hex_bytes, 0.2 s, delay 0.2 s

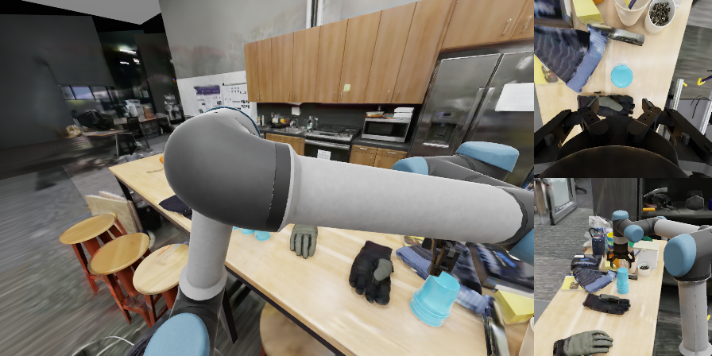R 406 412 321, -1 100 0, -51 0 -86, 85. Camera 607, -2 44 90, 100 5 0

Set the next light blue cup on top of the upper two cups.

8017FC813800800800000
